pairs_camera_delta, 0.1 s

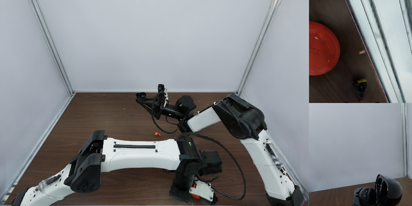R -49 -3 719, -95 -30 -3, 15 -55 82, 20. L 95 324 572, 3 79 61, -39 57 -72, 26. Camera 654, 0 -77 -63

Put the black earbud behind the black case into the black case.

R: position x=+0 y=+0 z=+0 rotation rx=+0.1 ry=-0.1 rz=+0.0 grip=-12 | L: position x=+5 y=+1 z=+0 rotation rx=+0.0 ry=-10.7 rz=-10.7 grip=+1
